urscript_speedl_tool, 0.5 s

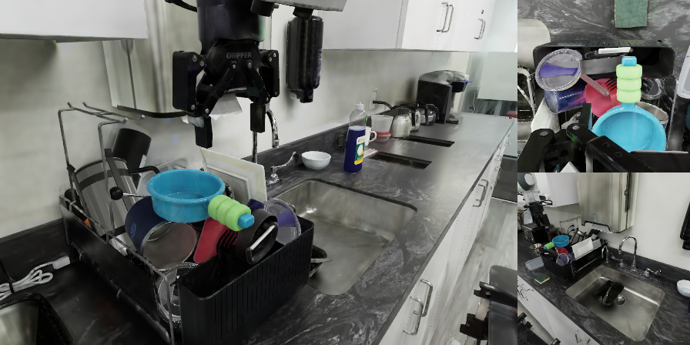R -32 101 394, -1 100 4, -67 3 -74, 88. Camera 440, 0 35 94, 100 0 0

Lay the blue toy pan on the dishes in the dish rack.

halt
